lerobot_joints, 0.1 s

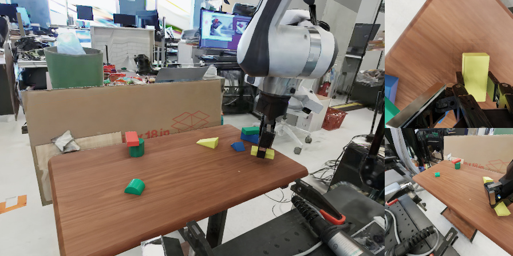R joints -10 33 -7 -125 11 159 -71, 523 -167 34, 2 1 -100, -71 71 -1, 29. Camera 121 301 339, 78 -47 -40, -49 -87 8
{"j1.pos": -9.6, "j2.pos": 33.1, "j3.pos": -7.3, "j4.pos": -125.4, "j5.pos": 11.4, "j6.pos": 159.4, "j7.pos": -71.3, "grip.pos": 34}

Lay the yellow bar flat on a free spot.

{"j1.pos": -1.5, "j2.pos": 29.4, "j3.pos": -10.5, "j4.pos": -128.4, "j5.pos": 11.9, "j6.pos": 157.5, "j7.pos": -57.9, "grip.pos": 1}
